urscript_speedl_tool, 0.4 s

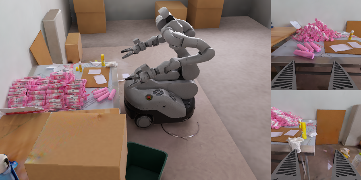R -125 1019 2096, -92 38 -12, -13 0 99, 119. L -64 1017 1576, -92 39 -12, -12 0 99, 119. Base. Camera 1084, 0 56 83, 100 0 0

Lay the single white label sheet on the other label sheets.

speedl(in_tool([0.000, 0.000, 0.000, 0.00, 0.00, 0.00]), a=5) # right
rq_move(2) # right
speedl(in_tool([0.000, 0.000, 0.000, 0.00, 0.00, 0.00]), a=5) # left
rq_move(3) # left
set_base([0.023, -0.014, 0.000])
